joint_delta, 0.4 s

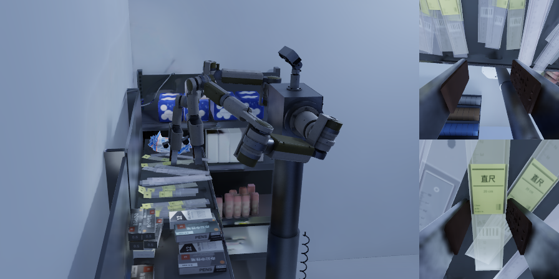R joints 4 86 -73 -92 -90 -118, 543 -70 14, 11 -1 -99, 12 -99 3, 40. L joints -23 58 -93 -115 101 -68, 450 243 153, -7 -3 -100, 8 -100 2, 50. Camera 566 1774 793, -10 -93 -34, -99 11 0

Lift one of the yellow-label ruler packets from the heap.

R492613594428379498496 L503501498501498501499
